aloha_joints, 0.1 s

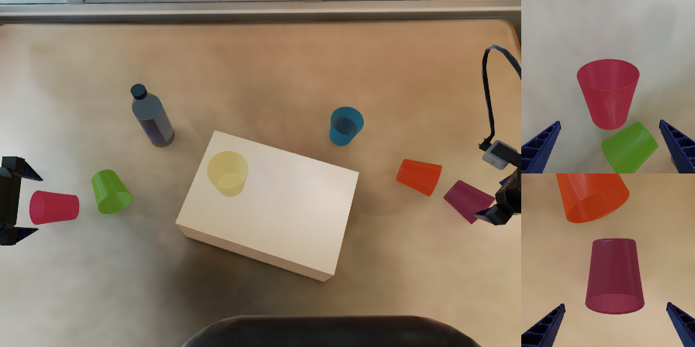R joints -30 -60 5 -64 -66 85 -144, 389 -496 96, 16 14 -98, 69 -73 0, 103. L joints -22 47 18 -77 48 94 14, 389 478 103, 20 -4 -98, 98 0 21, 103. Camera 147 3 850, 38 -1 -93, -2 -100 0
[-0.384, 0.827, 0.316, -1.339, 0.834, 1.642, 0.244, 1.00, -0.532, -1.055, 0.091, -1.111, -1.152, 1.482, -2.516, 0.99]

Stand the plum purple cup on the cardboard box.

[-0.384, 0.827, 0.316, -1.339, 0.834, 1.642, 0.244, 1.00, -0.550, -1.047, 0.149, -1.072, -1.171, 1.430, -2.514, 1.00]
